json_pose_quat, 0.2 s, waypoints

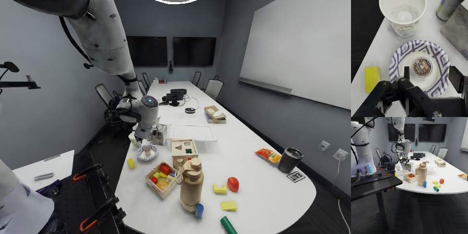R 478 131 144, 9 45 -89, 98 -20 -1, 62. Camera 221 -412 597, 62 64 -45, 72 -70 -1
{"arm": {"position": [0.478, 0.131, 0.144], "rotation": [0.152, -0.752, -0.615, -0.181], "gripper": 0.062}}

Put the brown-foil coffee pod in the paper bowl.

{"arm": {"position": [0.478, 0.131, 0.143], "rotation": [0.153, -0.752, -0.616, -0.182]}}
